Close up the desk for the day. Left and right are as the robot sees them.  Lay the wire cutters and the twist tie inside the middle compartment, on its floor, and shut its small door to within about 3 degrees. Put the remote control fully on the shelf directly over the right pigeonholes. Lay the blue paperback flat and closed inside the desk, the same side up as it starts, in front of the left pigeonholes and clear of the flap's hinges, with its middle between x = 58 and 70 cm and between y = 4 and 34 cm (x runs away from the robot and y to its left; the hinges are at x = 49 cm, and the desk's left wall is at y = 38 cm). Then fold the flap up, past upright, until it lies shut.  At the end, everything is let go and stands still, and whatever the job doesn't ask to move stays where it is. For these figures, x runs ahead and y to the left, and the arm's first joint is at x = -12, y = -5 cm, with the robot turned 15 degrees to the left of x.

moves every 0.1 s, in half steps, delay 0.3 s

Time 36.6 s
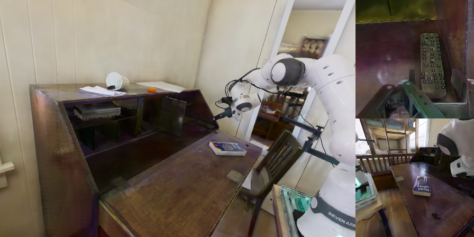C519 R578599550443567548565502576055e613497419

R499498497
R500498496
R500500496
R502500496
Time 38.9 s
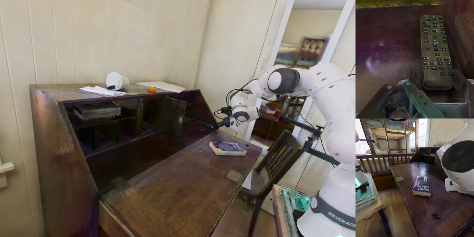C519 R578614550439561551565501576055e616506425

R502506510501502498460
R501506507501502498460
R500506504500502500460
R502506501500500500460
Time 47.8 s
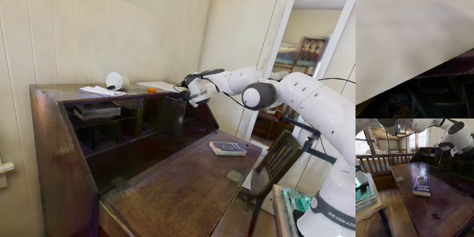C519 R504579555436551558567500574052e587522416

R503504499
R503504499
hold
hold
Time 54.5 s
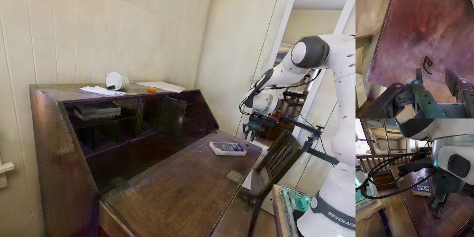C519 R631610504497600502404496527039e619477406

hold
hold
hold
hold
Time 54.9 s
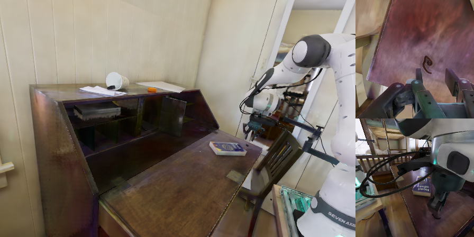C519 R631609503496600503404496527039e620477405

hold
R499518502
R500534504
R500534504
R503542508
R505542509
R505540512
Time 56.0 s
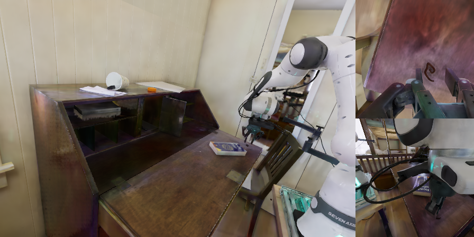C519 R631615502498600502403497526039e619478407

R501524516
R501524516
R501524516
R501522516
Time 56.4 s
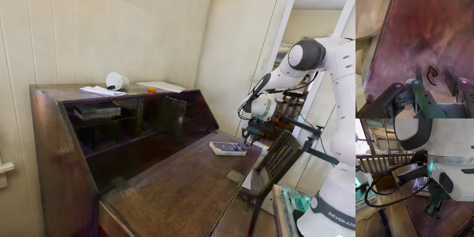C519 R631617502498600502403497526039e619480408

R500520518
R500516518
R500514518
R500512518
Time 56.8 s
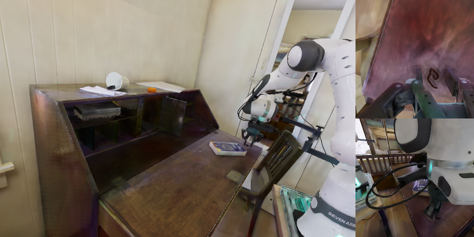C519 R631619502498600502403497526039e619480409

R500512518
R503512517
R502510514
R501510507
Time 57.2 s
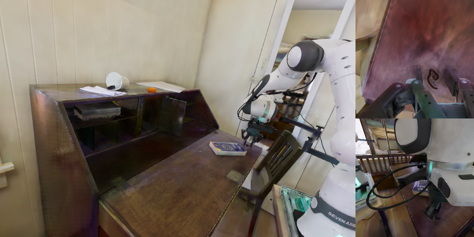C519 R631619502497600502404497526039e619481409

R499510502
R499510497
R499510497
R499510497
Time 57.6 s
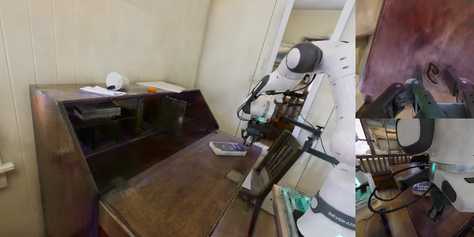C519 R632619504496600503404495527039e619482410

R499510497
R498510495
R498510495
R498510495
R498510495
R498506495
R498502495
R498502495
R498502495
R498502495496500498462
R498502495496500498462
R498502495496500498465
R496498489496500498474
R495498488496500500483
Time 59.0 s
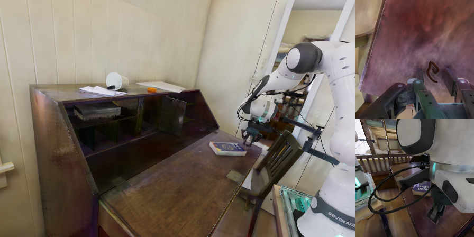C519 R632619505496600504404495527031e619482410

R495498488496500500484
R495498488496500500484
R495498488
R493498488
R495498488
R495498488
R495482491
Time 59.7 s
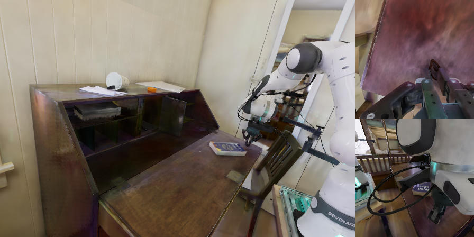C519 R632619505496600504404495527017e619482410

R497466492
R499448493
R501430494
R506422496
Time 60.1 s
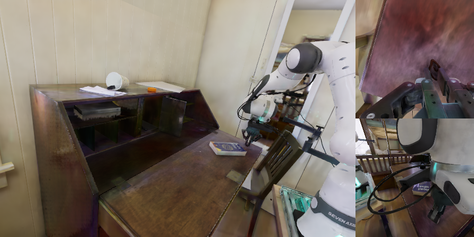C519 R632619505496600503404495527017e619482410

R509424495502504496490
R510440494502506496490
R509456491502506496490
R509470491502504496490
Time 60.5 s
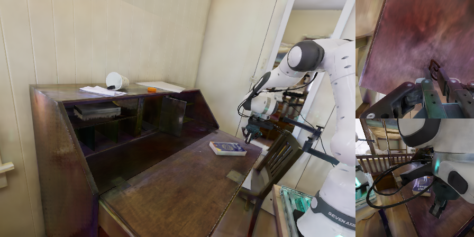C519 R631614505495600501403495526017e619480408

R510476489500504496490
R510476489500504496490
R510476489503504495490
R507478490
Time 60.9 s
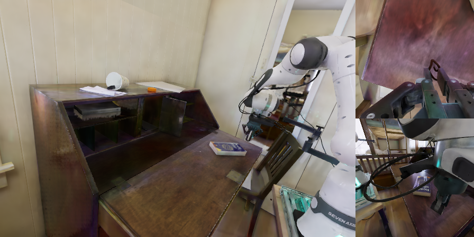C519 R630610505495600502404494526017e619478407

R503482490
R502490492
R502496496
hold
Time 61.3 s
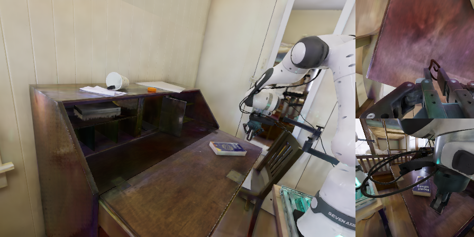C519 R631608504497600502404496528017e619477406

R503504504
R501506507
R501504507
R501504507
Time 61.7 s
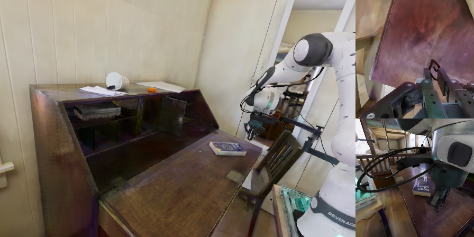C519 R631607503496600502404496528017e620476404

R502504505
R500504504
R501504503
R501504503
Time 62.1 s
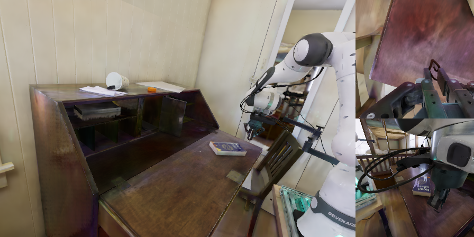C519 R632607503497600503404496528017e619476404

R480500495497498501490
R460494487496498503490
R434488479496496505490
R417482469495496506490
R408474460494496508490
R407468453493496510490
R409464449493496510490
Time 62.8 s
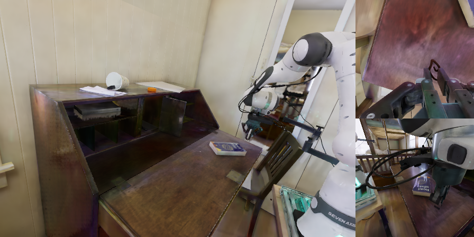C519 R627607503497600503404496527017e618475403

R413462446493496510490
R413462446493496510490
R414462445493496510490
R414462445494496508490
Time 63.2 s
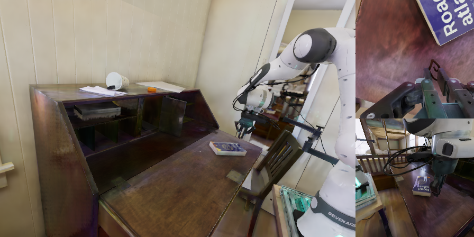C519 R613605499494600502403494524017e615473400

R414462445494496508490
R414464443496494507490
R416464444496494507490
R418464444497494505490
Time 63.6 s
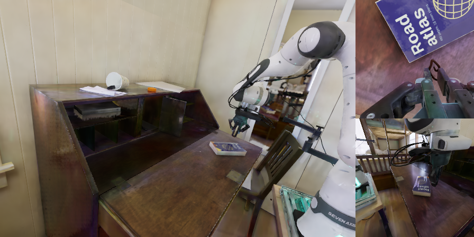C519 R599602494491600501403491522017e614470395

R420464450500494504490
R419464452502494505490
R418464453503494504490
R419466456505496504490
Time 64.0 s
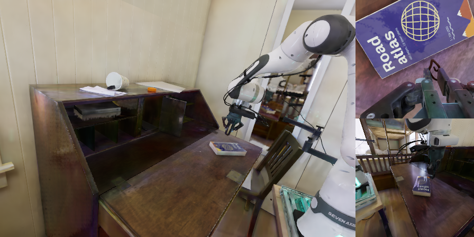C519 R586598488488599500402488518017e613468391

R421468457505496503490
R420470459507494504490
R420470459507494504490
R419472461509494504490
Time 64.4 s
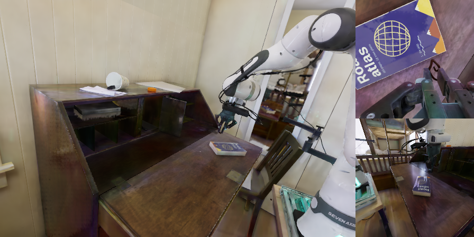C519 R573595482487599502402487514017e611466386

R420472463510494503490
R419472465510492503490
R418474467511492501490
R418476471513492502490
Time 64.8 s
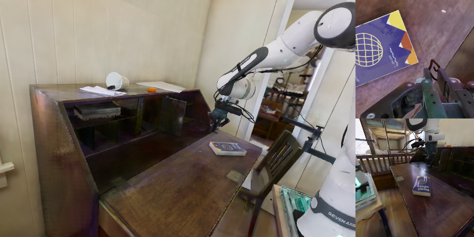C519 R559592478485599505402485510017e610465383

R417478473513492502490
R417482478515492501490
R416484481515492501490
R415490487518492500490
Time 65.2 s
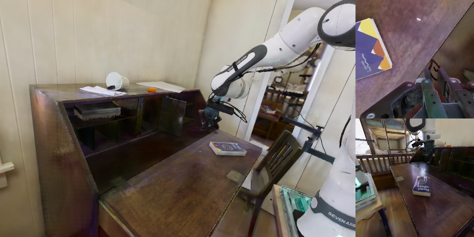C519 R547590474485598510401484505017e608464380

R411496495519492498490
R411504505520490496490
R408510515521490497490
R408516529524490496490
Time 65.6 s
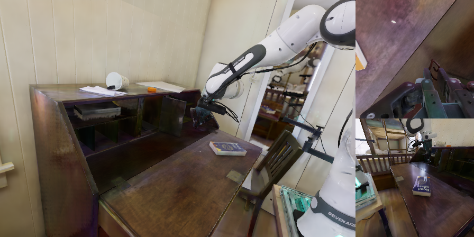C519 R532587470483597519401484497017e604464378

R410522538527490495490
R412528548528490493490
R415532556529490492490
R418538567530490493490
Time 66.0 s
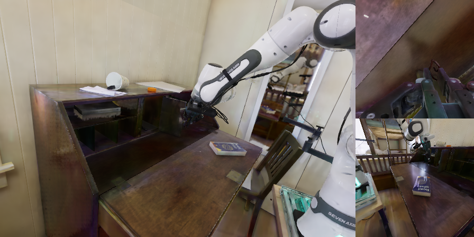C519 R519587469482594529402485489017e598467378

R422540573530490493490
R427546580530492493490
R430548584531492491490
R430548588530492493490
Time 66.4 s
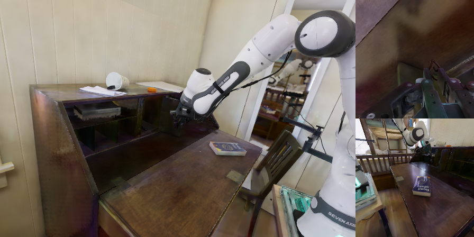C519 R507592473482590541402490481017e588474378

R428546587528492493490
R425542586523494494490
R423538585518496495490
R419532583513498495490
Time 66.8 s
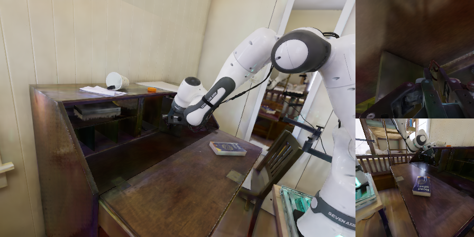C519 R498599482483584552403495475017e576485379

R421532580508500497490
R429530577
R432530571
R436528567
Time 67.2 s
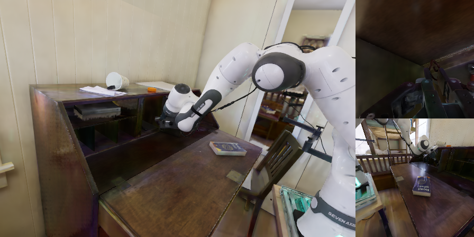C519 R489603489482580557404499471017e569496382

R442526559
R455522547
R463522540
R470520534
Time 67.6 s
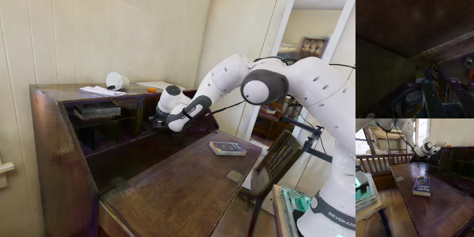C519 R480606497482578560404500472017e566507387

R473520532
R477518529
R482516523
R486516520495500496490
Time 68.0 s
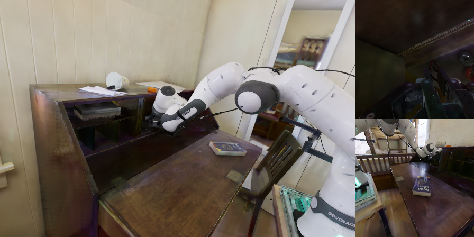C519 R474609502482578561404499473017e565516391

R487518518495500496490
R487520518495500497490
R489520517495500497490
R493518514493498496490
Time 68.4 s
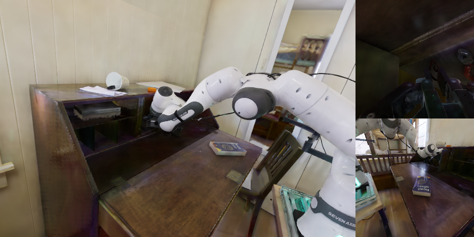C519 R471610505482577561404500473017e565521393

R499514511493498496490
R500510509493500496490
R502510505493500496490
R503510504494500495490
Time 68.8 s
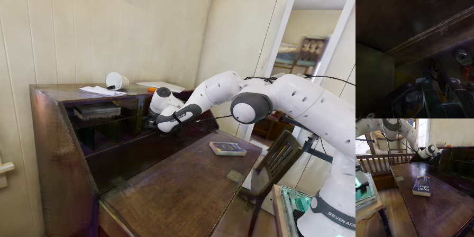C519 R469611506482577561404499473017e565525395

R503510504495498496490
R503510504
R501510503
R502510501
